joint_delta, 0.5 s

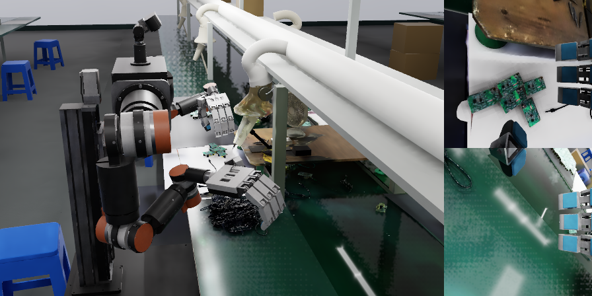R joints 93 -88 38 106 -97 -97 -93, 349 -463 165, 40 6 -92, -18 98 -1, 70, tips -100 -54 143, -118 -139 144, -93 -158 142, -64 -173 138. L joints -93 -46 -112 85 -126 -108 -94, 315 447 115, 12 4 -99, 54 -84 3, 64, tips -102 57 140, -113 137 143, -84 151 140, -54 161 136. Camera 42 -1768 838, 13 93 -34, 99 -14 0

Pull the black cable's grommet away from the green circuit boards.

R524508517486525576420493t500497498i506509498m506509498r505508498 L500474531517519534436483t501506497i511483495m510483494r509483493
